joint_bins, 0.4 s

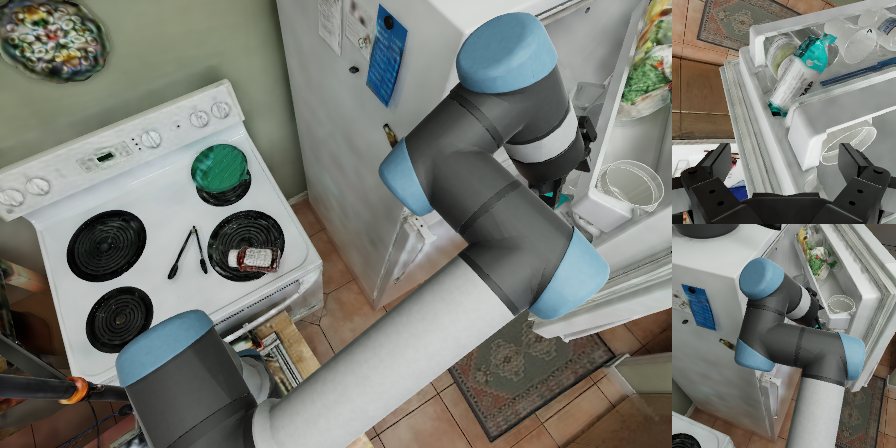R joints -191 -88 63 -97 -115 -112, 568 -87 624, 38 -52 -77, 92 15 35, 85. Camera 158 -15 1074, 31 28 -91, 68 -74 0

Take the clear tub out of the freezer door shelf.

135 144 97 122 114 49 255
